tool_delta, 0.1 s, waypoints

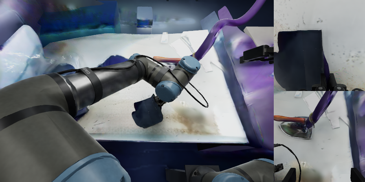R 375 324 291, 2 88 48, 100 0 -3, 88. L 125 673 292, -21 98 -6, 94 22 28, 9. Camera 746, -1 87 49, 100 1 0

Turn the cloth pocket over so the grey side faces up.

L498528509500500500492
